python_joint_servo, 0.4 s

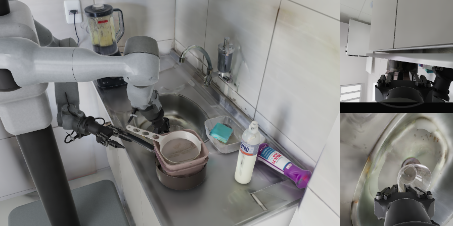R joints 30 63 -107 97 16 -32 -22, 504 -90 -53, 37 7 -93, 72 61 33, 20. L joints 24 -58 84 -100 148 27 43, 301 -148 46, 60 -79 -10, 79 61 -9, 47. Camera 112 -1018 838, 32 74 -59, 92 -40 0
right.servo_j([0.525, 1.101, -1.871, 1.686, 0.283, -0.562, -0.386])
right.gripper.move(0.020)
left.servo_j([0.412, -1.020, 1.469, -1.754, 2.592, 0.472, 0.751])
left.gripper.move(0.047)

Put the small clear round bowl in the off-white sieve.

right.servo_j([0.489, 1.128, -1.900, 1.642, 0.311, -0.542, -0.326])
right.gripper.move(0.021)
left.gripper.move(0.048)
